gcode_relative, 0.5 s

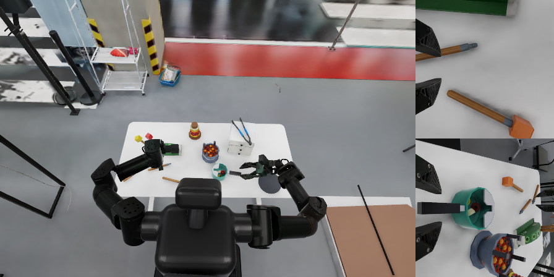R 417 -248 87, 11 81 -57, 99 -14 0, 44. L 452 251 76, 0 0 -100, -98 -17 0, 35. Camera -169 -22 1339, 55 -1 -83, 1 -100 2

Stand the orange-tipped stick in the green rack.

T1 G91 G1 X0.0 Y0.0 Z0.0 A0.0 B0.0 C0.0 S45.5
T2 G91 G1 X-37.1 Y-41.1 Z2.2 A1.1 B0.4 C-12.6 S40.3
